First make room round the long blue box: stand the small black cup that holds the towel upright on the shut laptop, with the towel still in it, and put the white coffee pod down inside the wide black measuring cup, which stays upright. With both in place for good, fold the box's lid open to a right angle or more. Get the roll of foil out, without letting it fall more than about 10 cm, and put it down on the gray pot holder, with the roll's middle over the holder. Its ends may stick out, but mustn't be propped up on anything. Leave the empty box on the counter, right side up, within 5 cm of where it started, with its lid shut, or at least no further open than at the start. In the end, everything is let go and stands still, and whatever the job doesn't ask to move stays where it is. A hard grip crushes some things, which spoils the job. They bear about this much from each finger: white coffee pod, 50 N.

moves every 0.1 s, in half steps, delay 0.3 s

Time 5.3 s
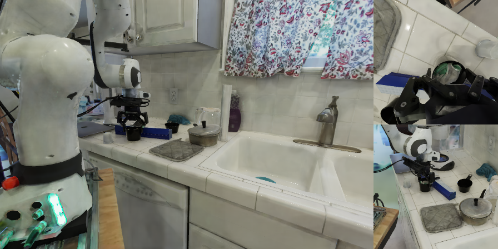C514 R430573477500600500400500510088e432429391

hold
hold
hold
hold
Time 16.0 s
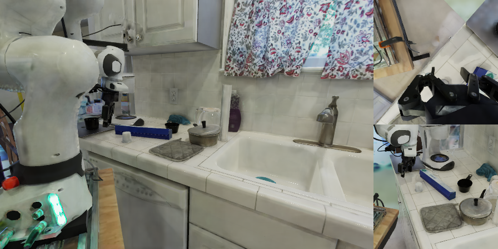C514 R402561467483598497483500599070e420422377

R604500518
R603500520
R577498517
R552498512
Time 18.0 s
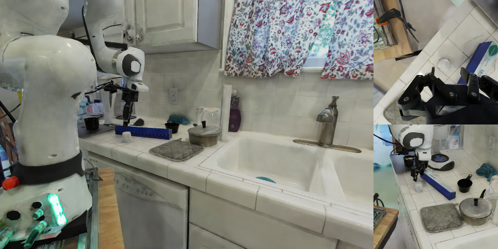C514 R423561471483598497483500599070e426423380

R497516503
R498536506
R498556506500500500492
R498572509503500500492
R499570507503500500490
R500564503
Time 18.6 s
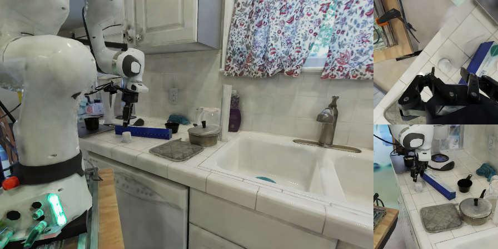C514 R423563470483598495484502599068e427424382

R500542503
R501522506
R502506507507500498500
R504500508507500498500
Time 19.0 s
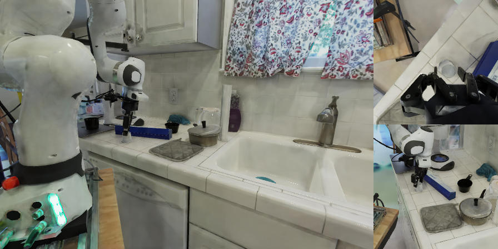C514 R423572469482598494484503599058e429427387

R502500504
hold
R501502496
R501502493
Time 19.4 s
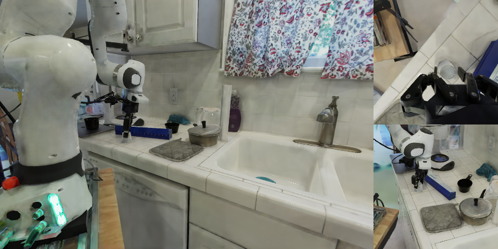C514 R423574471483598496484501599058e429428389

R499500494
R501498496
hold
hold
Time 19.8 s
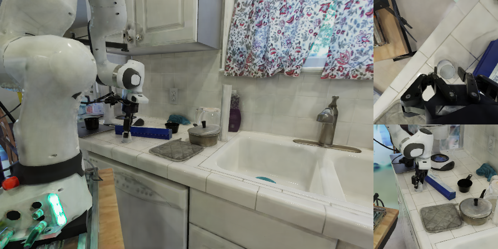C514 R423574471483598497484500599058e429428389

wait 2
R501496498500500500460
R501496498500500500460
R501498496500500500460
R499500494500500500460
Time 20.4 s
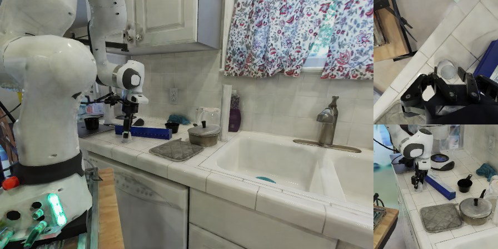C514 R423574470483598497484500599056e429427389

R499478489500500500460
R499458489500500500460
R507418488499500502460
R513386485
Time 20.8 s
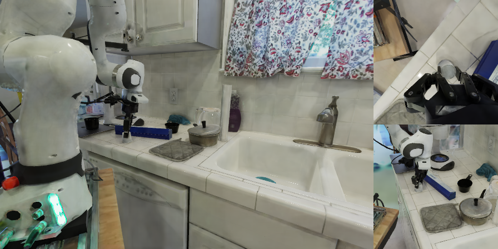C514 R423574470483599497484500599041e429427388

R555392471
R595412457
R627446481
R640474509
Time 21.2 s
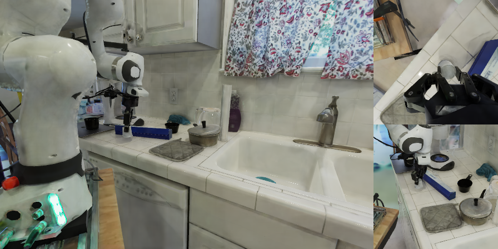C514 R426562469485599497483500599041e427423380

R623492565498500506490
R605502615496500505490
R592510649493498505490
R588518666493498505490
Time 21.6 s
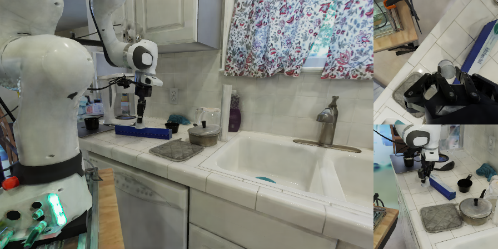C514 R444554467485599499484498599041e428421374

R592524672492498506490
R596526673491500505490
R597526668491502505490
R596526667492502504490
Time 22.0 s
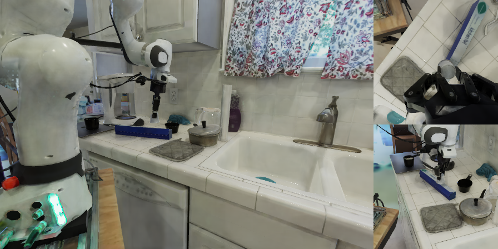C514 R457551484485599501483497599041e435427385

R575542629492502504490
R500500500500500500490
R500500500
R502500504
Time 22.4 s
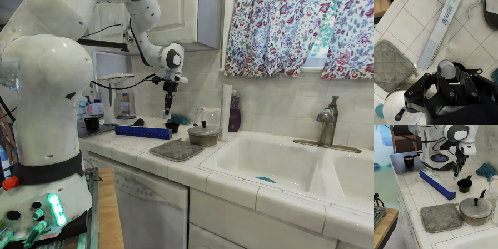C514 R469552504484599499482498598041e443438400

R500510503
R500514500
R500514500
R500530503496502502490
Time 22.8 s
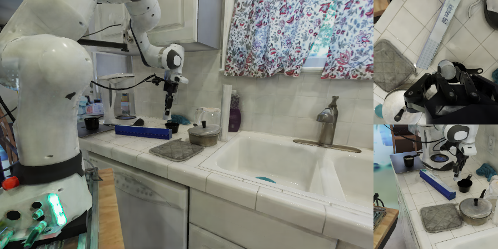C514 R469552504484599500482497598041e443438400

R501544506495502503490
R505556512492502504490
R509562520492504504490
R518550538495504503490
R525534552
R532522562
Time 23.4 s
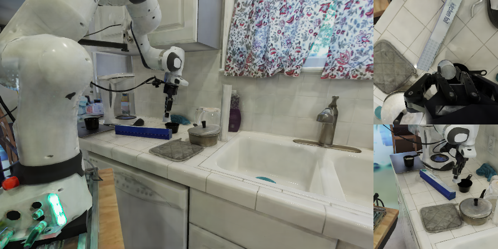C514 R469556503483599498483499598041e444441402

R532514565
R530512558494502501490
R525514549494500501490
R516516534493500499490
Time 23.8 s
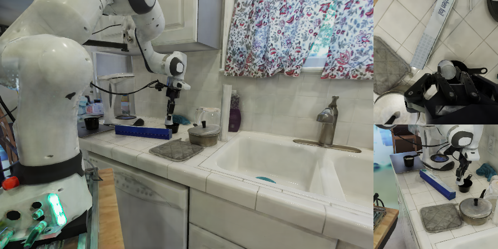C514 R472559508483598499483498599041e446445406

R511516522493502499490
R507516514492502501490
R505514507493502502490
R503512505494502501490
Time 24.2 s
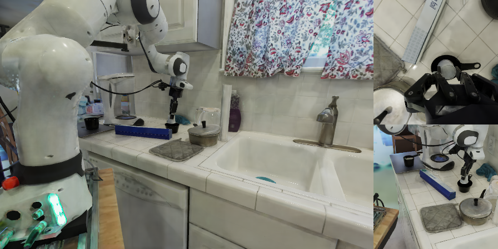C514 R475559514483598499483498598041e448450409

R505512504494502501490
R505510504
R502508504
R502504504
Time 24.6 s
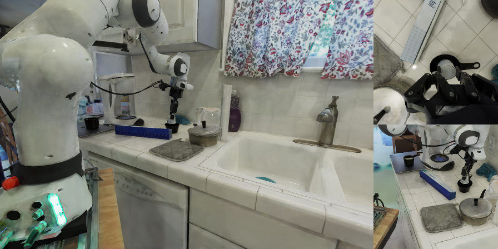C514 R475560515482598498483499598041e448452411

hold
hold
hold
R500498497
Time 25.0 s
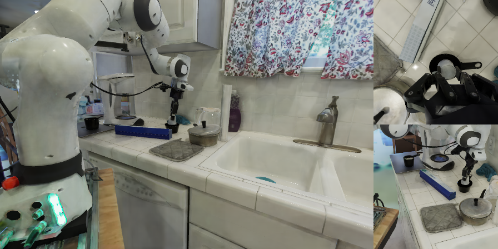C514 R476561516482598496483501599041e449454412

R498498496
R498498496
R498498496
R498498496
R498498496
R500514497
R500528497
R500544497
R500558500
R502564504
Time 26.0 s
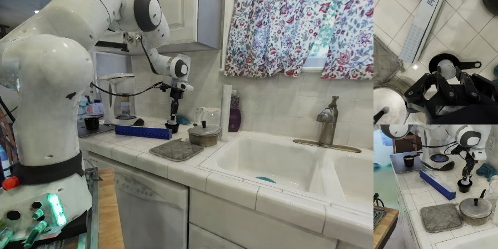C514 R476561516482598496484501599041e449455412

R502566507
R503556505
R502544504
R502528504
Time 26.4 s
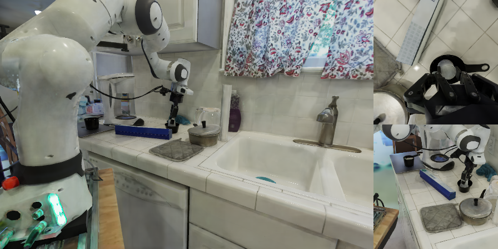C514 R475569514481598494484503599041e450457414

R503516505
R503514505
R503514505
R503514505
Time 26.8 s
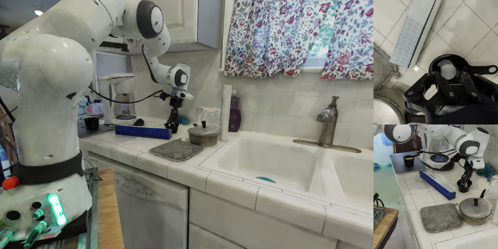C514 R475573514481598494484503599041e450459415

R503514505
R502514504
R500514503
R500512500
R500512497
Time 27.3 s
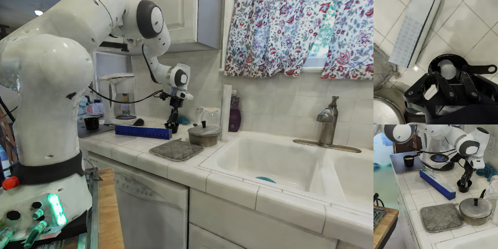C514 R475573515482598495484502599041e450459415

R500512497
R500512497
R500512497
R500512497
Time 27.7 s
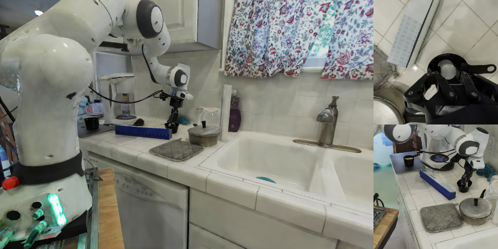C514 R475573515482598496484501599041e450459415

R500512497
R500512497
R500512497500498500514
R500510497500498500511
R500512497500498500511
R498510496500498500505
R500484497
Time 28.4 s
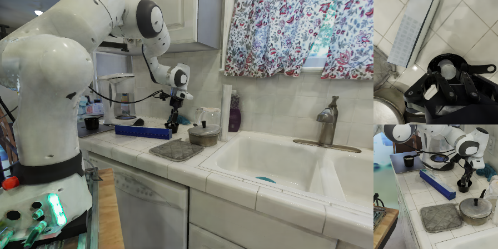C514 R475573515482598496484501599047e450459415

R500458497
R496436492
R490420484
R473424451502500501500
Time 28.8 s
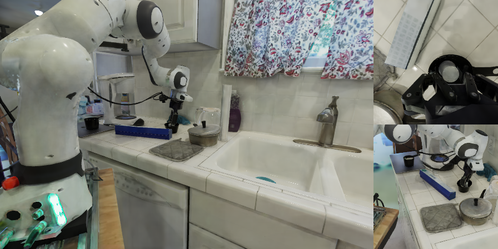C514 R475575514482598496484501599052e450458414

R454436421502502504500
R440438404517510514510
R432434397532518521510
R437426397544526528516
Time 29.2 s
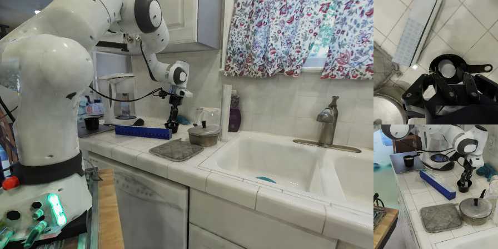C514 R475569513484599497484500599052e449454411

R446420396550528531508
R452418401553530530516
R454420408552530528509
R457436423552528525515
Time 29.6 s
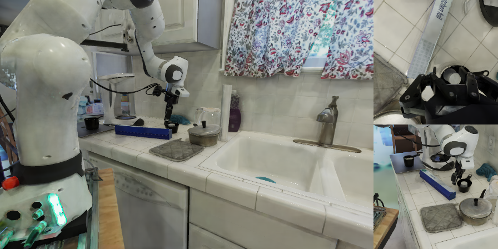C514 R466562502472594519495479598070e446438398

R460452436549528522508
R471494460537520515508
R481530482525512510500
R487534500516506506500
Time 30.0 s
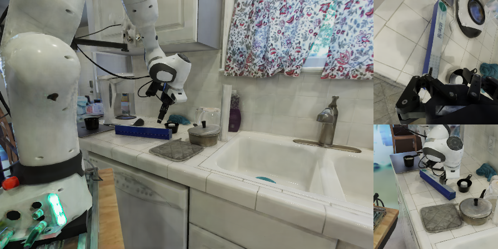C514 R461556492464582544513457589083e444429385

R491530514511504506500
R494510523509502505500
R496492530509502505500
R499480533509502505500
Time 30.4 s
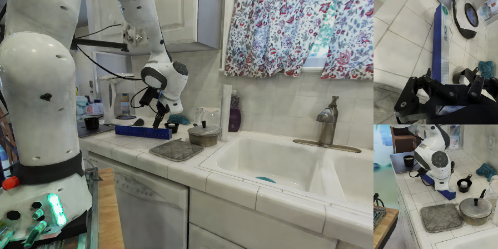C514 R458562485465576555520449584088e444427382

R501474537510502503500
R501472537510502503500
R501472537509504505500
R501478530507504504500
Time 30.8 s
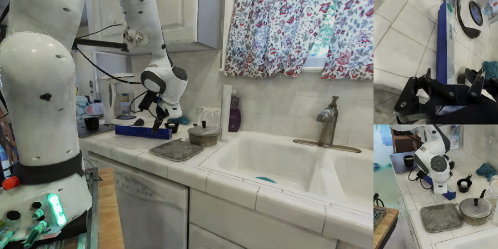C514 R457565484464576554520450584088e445429383

R502486520505502504500
R500494510
hold
R497502500
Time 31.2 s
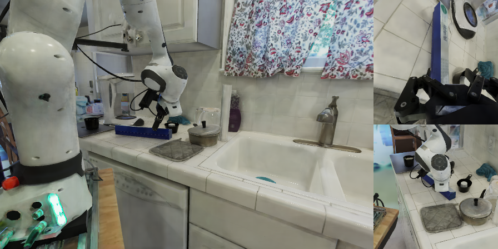C514 R458562487465574557522447582088e446429383

R496502499
R496500499
hold
hold
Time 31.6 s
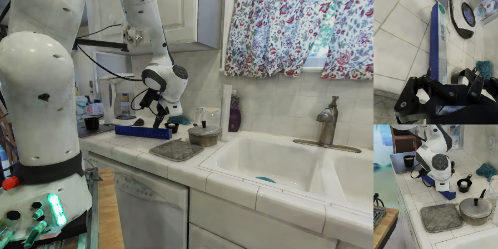C514 R458562488464573558522447582088e446429383

hold
hold
hold
R505518509501500498500
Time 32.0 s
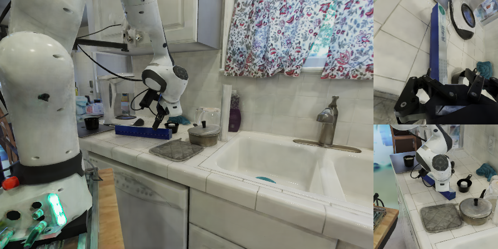C514 R458562488464573558522447582088e447429384

R508536522504500498500
R510558526
R511574525
R513568521
R513554519
R513534516
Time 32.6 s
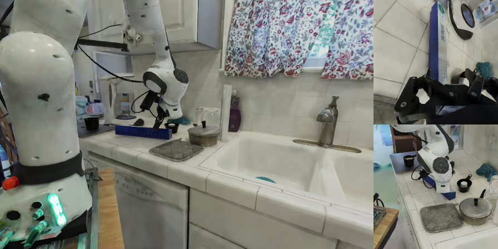C514 R457565490463571559522445580088e449431386

R514520514497502495500
R512510510497502495500
R511508509497502495500
R507508504495502493500
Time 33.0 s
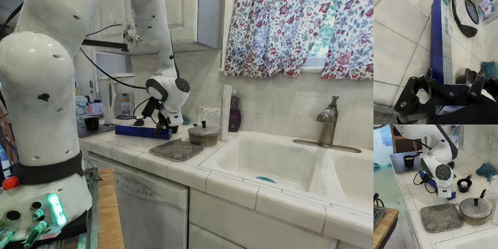C514 R458572493461571560523445580088e454436390

R506510499495502493500
R504498495495502493500
R505486491495502493500
R501468486495502493500
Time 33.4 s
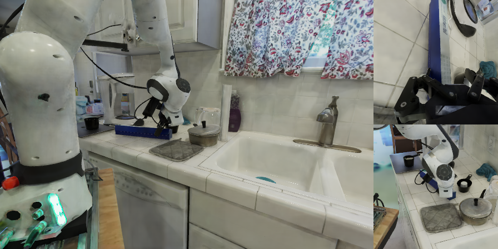C514 R459572494462570560523444580088e455437390

R499450479495502493500
R498438480494502495500
R494432479494500495500
R493434486493498496500
R494438492494498498500
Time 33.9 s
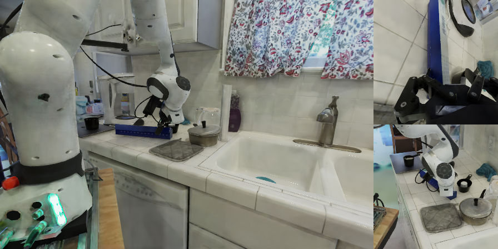C514 R460569494463570561523443579088e453435389

R496448499493500499500
R495456506493500499500
R499464514493500499500
R500466526493498499500
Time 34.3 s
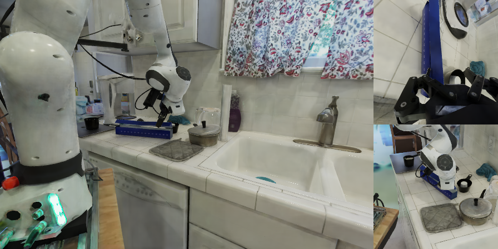C514 R461559496464570561522443579088e449431385

R503472534493498499500
R505478538493500499500
R505490532494500498500
R504502527
